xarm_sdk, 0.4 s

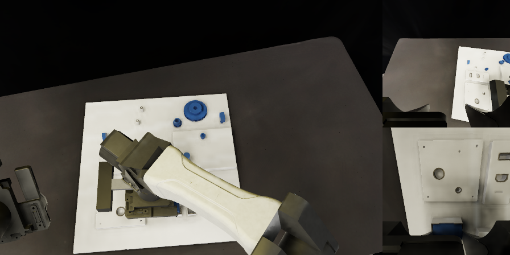R 333 0 43, 1 9 -100, 98 -18 -1, 56. L 336 251 209, 71 0 -70, -1 -100 -1, 74. Camera 146 -1 754, 44 -11 -89, -25 -97 -1
right.set_servo_cartesian([333.1, -0.5, 43.2, -179.7, -5.4, 79.5])
right.set_gripper_position(639)
left.set_servo_cartesian([336.3, 250.7, 209.2, -178.9, -45.3, -1.5])
left.set_gripper_position(847)

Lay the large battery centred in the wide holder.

right.set_servo_cartesian([332.9, -0.6, 41.5, -179.7, -5.4, 79.5])
right.set_gripper_position(588)
left.set_servo_cartesian([336.3, 250.7, 209.2, -178.9, -45.2, -1.5])
